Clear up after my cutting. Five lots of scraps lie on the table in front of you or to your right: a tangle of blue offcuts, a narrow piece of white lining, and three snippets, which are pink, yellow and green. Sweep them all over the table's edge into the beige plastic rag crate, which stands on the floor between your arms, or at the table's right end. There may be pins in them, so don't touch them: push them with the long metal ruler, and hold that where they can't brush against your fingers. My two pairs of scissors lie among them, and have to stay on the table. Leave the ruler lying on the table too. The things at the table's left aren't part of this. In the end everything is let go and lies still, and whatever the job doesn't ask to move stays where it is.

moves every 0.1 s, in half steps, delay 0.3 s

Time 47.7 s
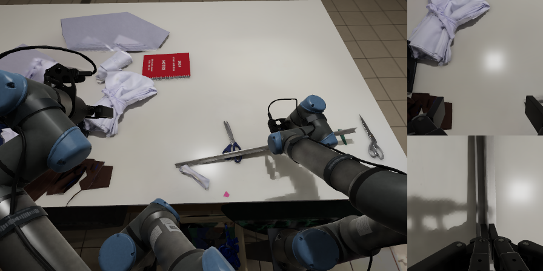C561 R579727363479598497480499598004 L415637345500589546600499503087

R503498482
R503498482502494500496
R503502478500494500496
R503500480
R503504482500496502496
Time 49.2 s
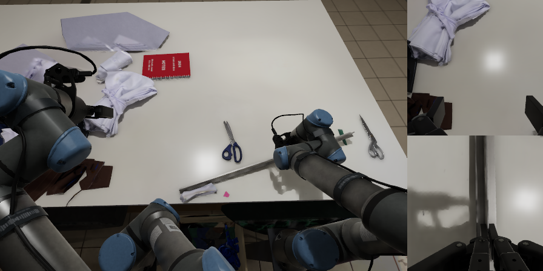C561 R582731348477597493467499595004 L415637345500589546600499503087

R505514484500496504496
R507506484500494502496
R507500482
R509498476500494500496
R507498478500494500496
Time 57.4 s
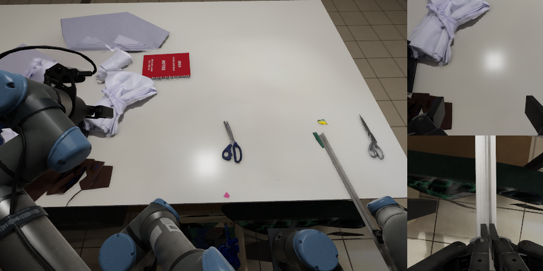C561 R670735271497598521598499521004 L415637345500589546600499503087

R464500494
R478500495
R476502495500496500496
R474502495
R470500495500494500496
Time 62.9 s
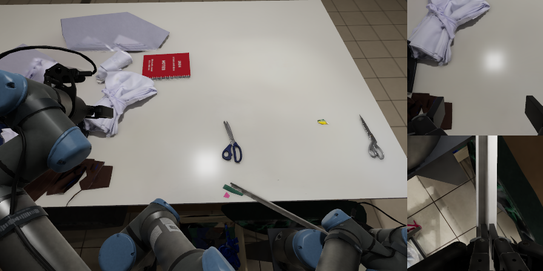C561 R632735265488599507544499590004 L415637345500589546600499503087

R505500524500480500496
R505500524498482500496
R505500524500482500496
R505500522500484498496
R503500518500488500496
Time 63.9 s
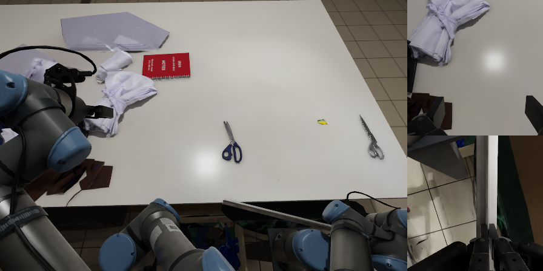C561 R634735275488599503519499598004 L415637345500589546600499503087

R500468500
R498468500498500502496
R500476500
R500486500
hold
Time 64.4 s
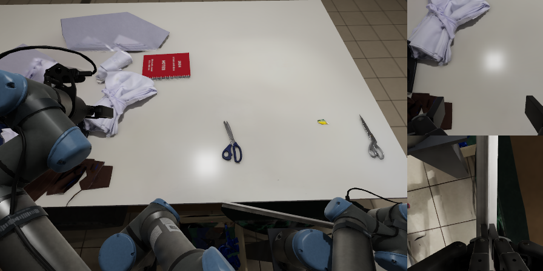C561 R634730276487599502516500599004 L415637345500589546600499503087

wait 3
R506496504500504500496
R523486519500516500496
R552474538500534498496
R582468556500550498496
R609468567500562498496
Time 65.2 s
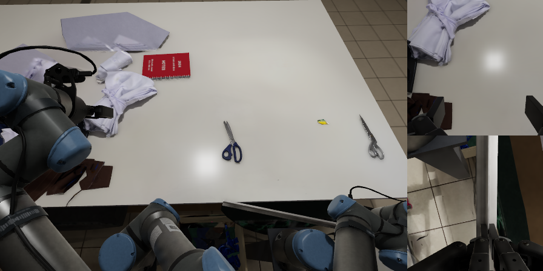C561 R635727277487599502520501598004 L415637345500589546600499503087

R635476574500572500496
R653488573500578500496
R663504565500578500496
R664518553500576500496
R656530541500570500496
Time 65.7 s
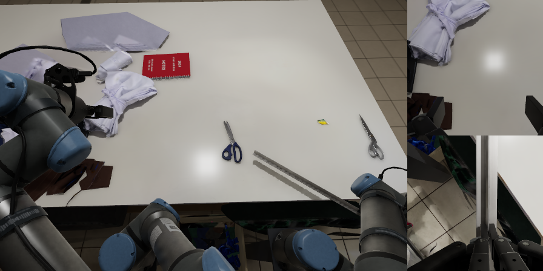C561 R661721292490599508564500576004 L415637345500589546600499503087

R637538528500560500496
R607536517500546500496
R568526507500530502496
R530512503500514502496
R506504500
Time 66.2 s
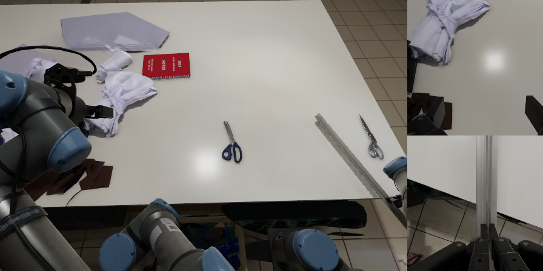C561 R695727302496599512594500534004 L415637345500589546600499503087

hold
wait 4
R498514500500498498496
R498526500
R500534500498498496496
R500534500
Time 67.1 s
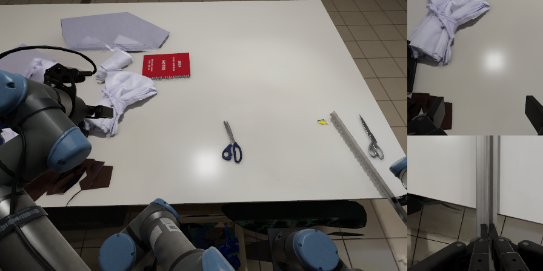C561 R699729302496599512596500528004 L415637345500589546600499503087

R500526500498500496496
R488514497498498498496
R476504495
R468500493498494500496
R470498493
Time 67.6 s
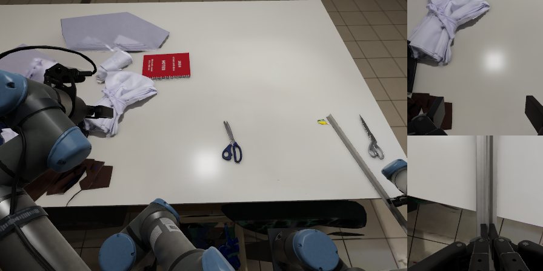C561 R698735302498599511596498529004 L415637345500589546600499503087

R470498493500494498496
R470498493500494498496
R480500495
R484498497500494500496
R484498497500492500496
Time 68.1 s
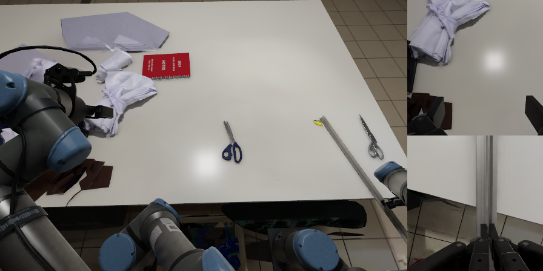C561 R691735300498599510594498533004 L415637345500589546600499503087

R476498495498490500496
R476500493498490498496
R476500493498490498496
R476500493500488498496
R476498493500490500496
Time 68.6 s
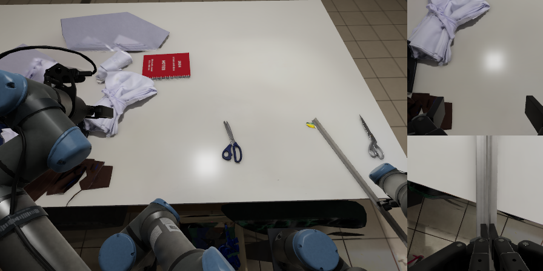C561 R686735299498600509592499539004 L415637345500589546600499503087

R474498491500490500496
R474498491498490500496
R472500489498490498496
R473500487498492498496
R473500487500492498496
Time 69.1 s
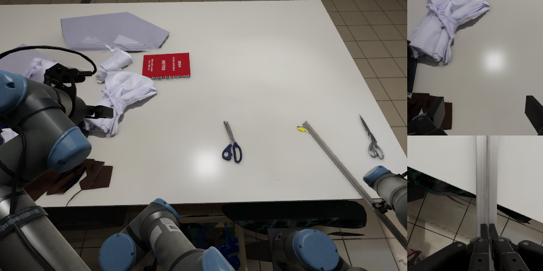C561 R680735297497600509589499546004 L415637345500589546600499503087

R473498487500490500496
R473498487500490500496
R480498493
R480500491500496500496
R478500489498496498496
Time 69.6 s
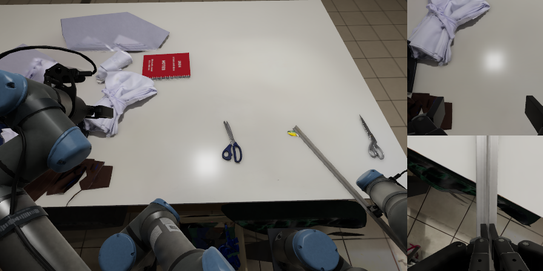C561 R674735294497600508585499552004 L415637345500589546600499503087

R480500489
R482498491500494498496
R481498487500494500496
R480498489
R480500489498496500496
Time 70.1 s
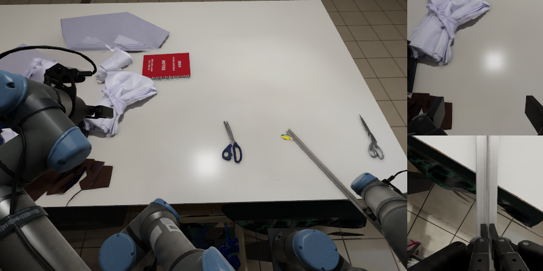C561 R669735292498600507584498555004 L415637345500589546600499503087

R479500487500494500496
R481500487
R481500487500494500496
R479500487498494498496
R481500487
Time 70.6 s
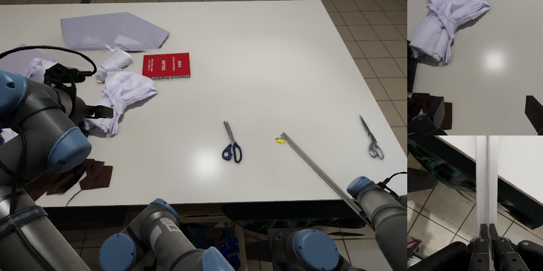C561 R664735289497600507581499559004 L415637345500589546600499503087

R481500487
R479500485500496500496
R479498487
R481498487500494500496
R479500485500494500496
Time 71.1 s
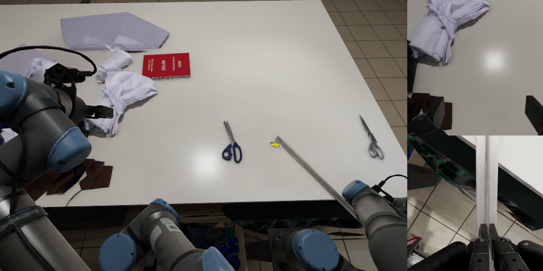C561 R660735286498600506579498561004 L415637345500589546600499503087

R479500485
R479500485500496498496
R477500483500496498496
R475500481
R475500481498496500496
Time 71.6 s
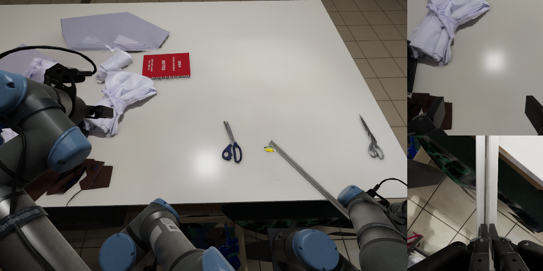C561 R655735282497600506577498564004 L415637345500589546600499503087

R477500483498496500496
R477500481498494500496
R477500479500494500496
R481500483
R481500483500496498496
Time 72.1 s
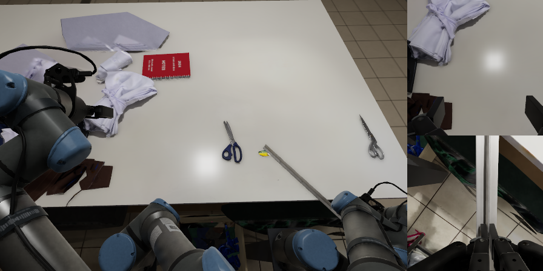C561 R649735278498600505574499567004 L415637345500589546600499503087

R479500483498494498496
R483498483
R483500483500494500496
R481500481500494500496
R485500487
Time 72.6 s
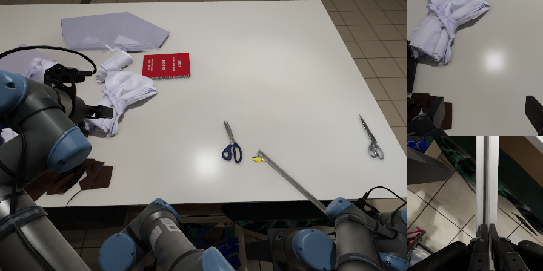C561 R644735274498600504571498570004 L415637345500589546600499503087

R486500489500494498496
R485500487500492498496
R481500481498488498496
R485500483498488500496
R487500485498490500496
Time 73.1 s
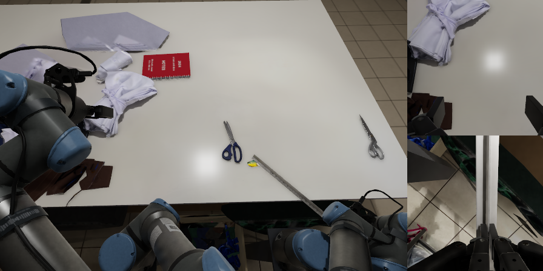C561 R640735271499600504568498573004 L415637345500589546600499503087

R488500489500490500496
R490500492500490498496
R492500492500488498496
R492500494500488498496
R494500494500486500496
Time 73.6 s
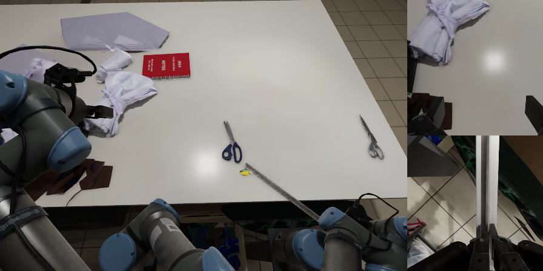C561 R637735268499600503562498579004 L415637345500589546600499503087

R494500496498486500496
R496500496498486500496
R496500500500486498496
R498500500500486498496
R498500502500486498496
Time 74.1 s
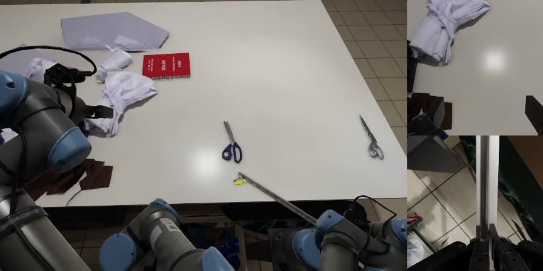C561 R635735266499600502553499585004 L415637345500589546600499503087

R500500504498486500496
R502500506500484500496
R502500508500482500496
R503498512500482498496
R503498516500484498496
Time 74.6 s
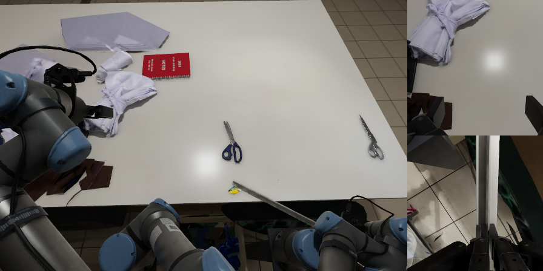C561 R635735267499600502543499590004 L415637345500589546600499503087

R505498518500484498496
R505498518500484498496
R505498520500482498496
R505498520500482498496
R505498514500488500496
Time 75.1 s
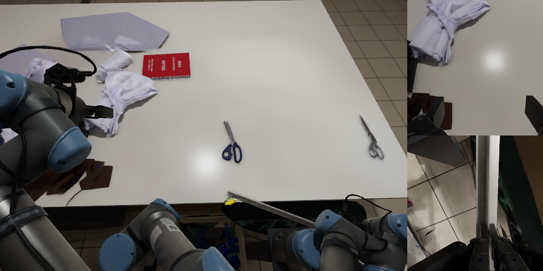C561 R635735270500600502531498595004 L415637345500589546600499503087

R503498514500490500496
R503498516500490498496
R503498518500488498496
R504486510500492500496
R502474504
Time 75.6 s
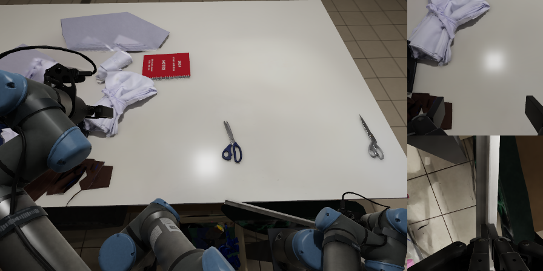C561 R636735273500600502520498598004 L415637345500589546600499503087

R502466502498500502496
R502466502
R502474502
R502486502
R502496502
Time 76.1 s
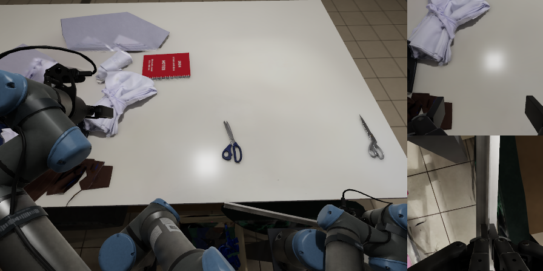C561 R636730274499600500517500599004 L415637345500589546600499503087

hold
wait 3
R503496514500498500496
R506492552500492500496
R507490604500484500496
R499492652500478500496
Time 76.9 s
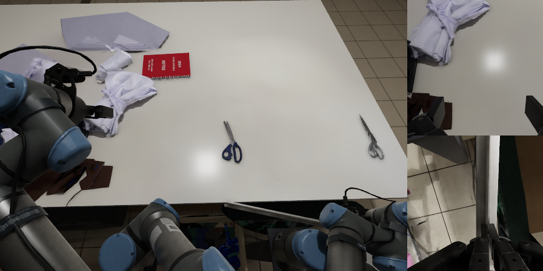C561 R636728275499600500517500599004 L415637345500589546600499503087

R482502681498476500496
R461514690498474500496
R446526678498476500496
R443530646500480500496
R456522594500488500496
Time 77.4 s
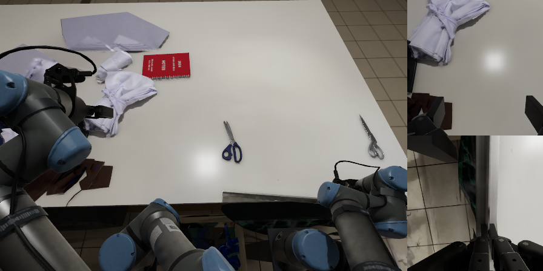C561 R634728309499600500501500600004 L415637345500589546600499503087

R478512541
R494502508
hold
hold
hold
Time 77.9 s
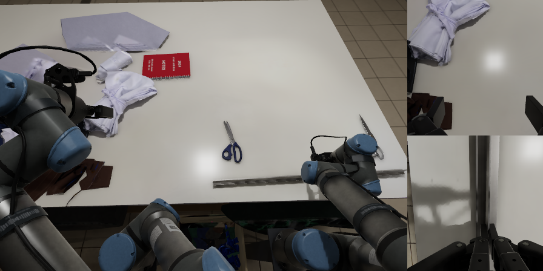C561 R626732329499600500491500600004 L415637345500589546600499503087

hold
R500504498
R500506498
R500506500
R500506500
R500506500
R500506498
R500506498
R500506500
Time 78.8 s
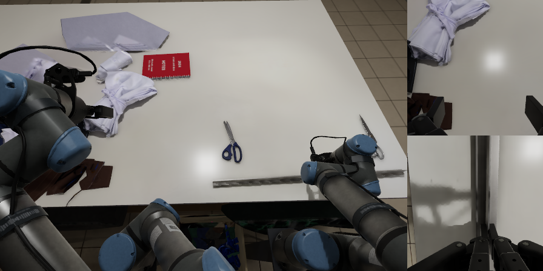C561 R626733329499600500491500600004 L415637345500589546600499503087

R500508500
R500508500500500498496
R500508498
hold
hold
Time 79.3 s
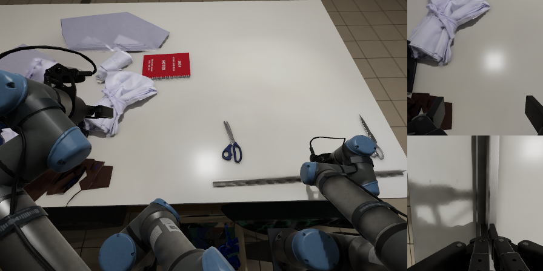C561 R626734329500600500491500600004 L415637345500589546600499503087

hold
hold
R500500500500500500518
R500500500500500500518
R500500500500500500518
R500500500500500500508
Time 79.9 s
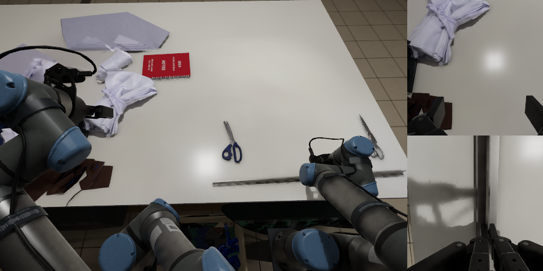C561 R626735328500600500491500600004 L415637345500589546600499503087

hold
hold
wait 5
R500488500500500500531
R500476500500500500531
R500466502500500500530
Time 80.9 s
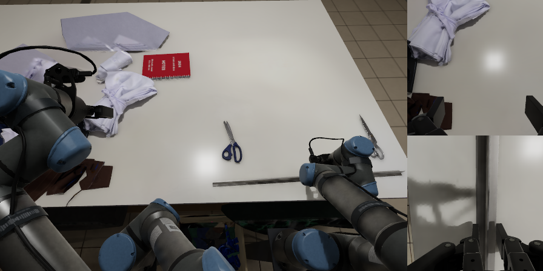C561 R626735328500600500491500600021 L415637345500589546600499503087

R500464502500500500519
R500464502500500500507
R500464502
R500468502
R500468502500500500535
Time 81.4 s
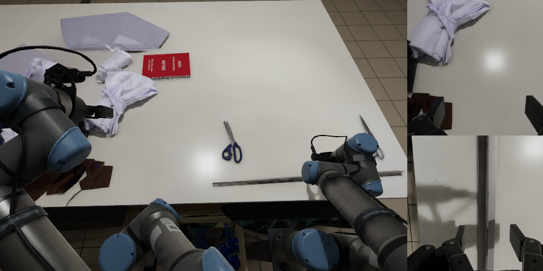C561 R626728328500600499491501600052 L415637345500589546600499503087

R500468502500500500535
R500464502500500500535
R500464502502500500524
R500464502502500500512
R500466502
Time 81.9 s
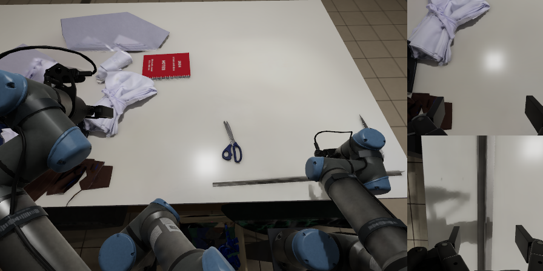C561 R626721328500600499491501600075 L415637345500589546600499503087

R500466502
R500466502
R500476502
R500486502
R500496500
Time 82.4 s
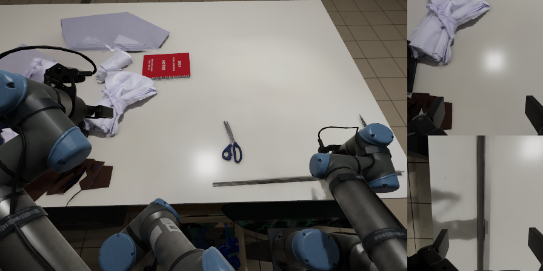C561 R626714328500600499491501600087 L415637345500589546600499503087

hold
hold
hold
hold
hold
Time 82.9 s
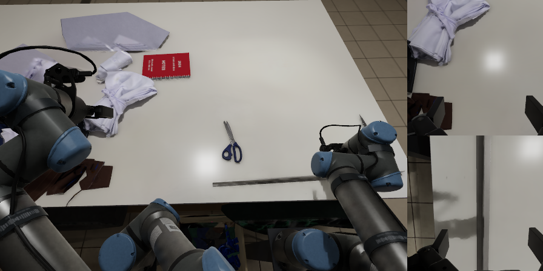C561 R626712328500600500491500600087 L415637345500589546600499503087

hold
hold
hold
hold
hold
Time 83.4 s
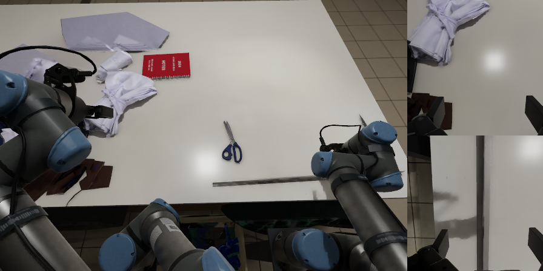C561 R626712328500600500491500600087 L415637345500589546600499503087

hold
hold
hold
hold
hold
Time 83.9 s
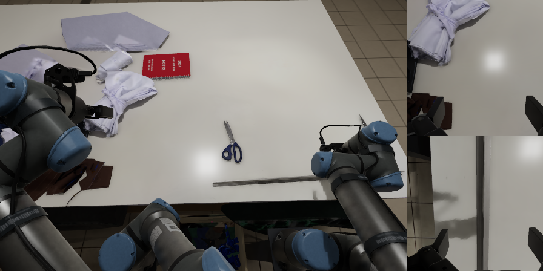C561 R626712328500600500491500600087 L415637345500589546600499503087

done
